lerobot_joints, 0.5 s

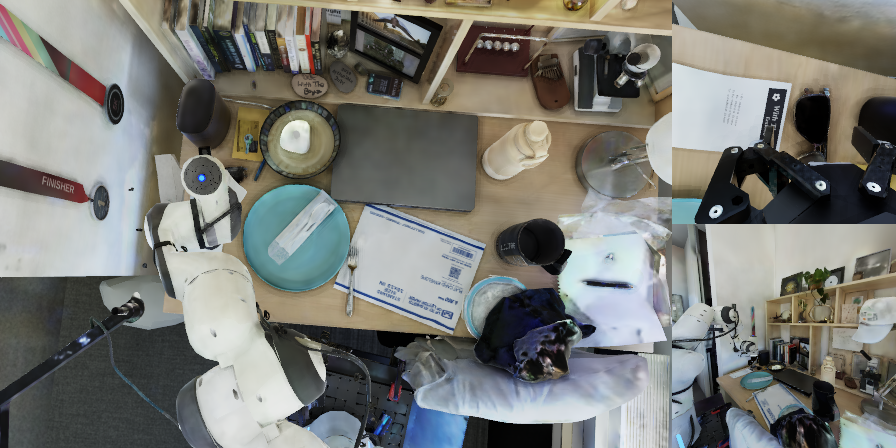R joints 42 39 -3 -104 20 156 92, 546 452 35, 11 26 -96, 93 31 19, 88. Camera 392 91 1285, 9 2 -100, 22 -97 0
{"j1.pos": 41.6, "j2.pos": 39.4, "j3.pos": -2.9, "j4.pos": -103.8, "j5.pos": 19.6, "j6.pos": 156.0, "j7.pos": 91.8, "grip.pos": 100}

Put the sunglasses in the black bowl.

{"j1.pos": 39.1, "j2.pos": 41.8, "j3.pos": -2.1, "j4.pos": -103.4, "j5.pos": 20.5, "j6.pos": 157.5, "j7.pos": 88.8, "grip.pos": 50}
